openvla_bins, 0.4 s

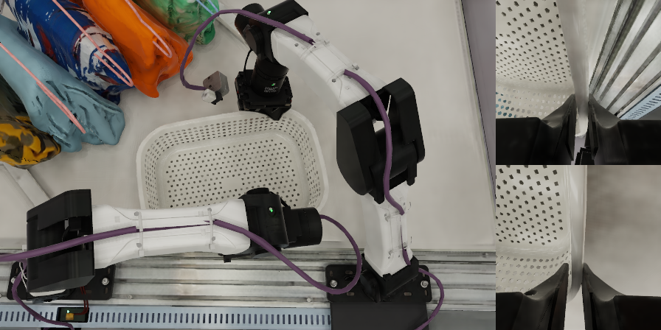R 50 -106 861, -18 46 87, -15 -89 44, 16. L -48 130 783, -14 15 98, 15 98 -12, 12. Camera 869, 1 -30 -95

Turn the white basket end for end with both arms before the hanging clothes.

129 128 128 128 128 128 0 128 128 128 128 128 129 0
